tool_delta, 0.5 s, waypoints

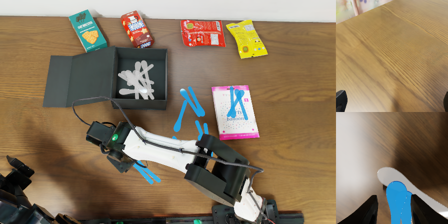R -62 896 167, -1 100 1, 70 0 71, 33. L -400 783 106, -66 46 60, 67 -1 74, 90. Camera 924, 6 94 34, 100 -7 0

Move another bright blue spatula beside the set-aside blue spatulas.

R494503518498496501501 L500500500500500500500
